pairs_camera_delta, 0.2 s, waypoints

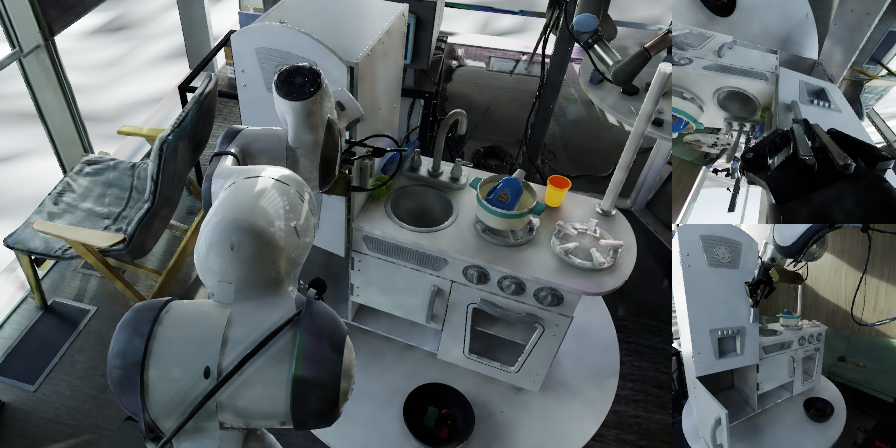R -21 -104 1108, 10 30 95, -98 -15 15, 15. Camera 853, 0 -73 -69

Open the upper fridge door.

position x=-31 y=+21 z=-22 rotation rx=-0.4 ry=+8.4 rz=+7.8 grip=-15
